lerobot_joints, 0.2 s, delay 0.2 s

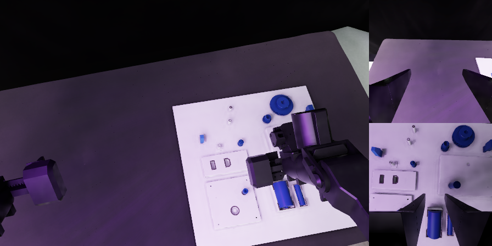R joints -1 80 52 -39 0 -1, 311 -254 90, 39 0 -92, 0 -100 0, 32. L joints 0 71 73 -45 1 -1, 352 245 267, 74 -2 -68, 0 -100 3, 86. Camera 157 -4 754, 40 -8 -91, -21 -98 -1
{"right_j1.pos": -0.9, "right_j2.pos": 79.5, "right_j3.pos": 52.2, "right_j4.pos": -39.4, "right_j5.pos": -0.3, "right_j6.pos": -0.9, "right_grip.pos": 37, "left_j1.pos": -0.1, "left_j2.pos": 71.0, "left_j3.pos": 73.2, "left_j4.pos": -44.8, "left_j5.pos": 1.2, "left_j6.pos": -1.0, "left_grip.pos": 100}

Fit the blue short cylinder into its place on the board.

{"right_j1.pos": -10.3, "right_j2.pos": 87.3, "right_j3.pos": 57.4, "right_j4.pos": -38.2, "right_j5.pos": -3.9, "right_j6.pos": -9.8, "right_grip.pos": 38, "left_j1.pos": -0.1, "left_j2.pos": 71.0, "left_j3.pos": 73.2, "left_j4.pos": -44.8, "left_j5.pos": 1.2, "left_j6.pos": -1.0, "left_grip.pos": 100}
